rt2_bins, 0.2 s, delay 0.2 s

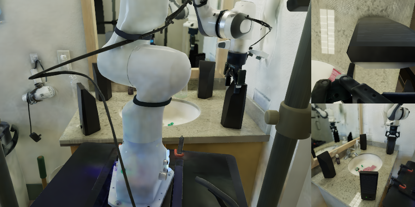R 420 -301 174, -1 3 -100, -96 -27 0, 87. Camera -564 -122 526, 90 14 -40, 15 -99 0

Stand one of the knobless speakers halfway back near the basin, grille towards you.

0 128 128 128 128 128 128 0
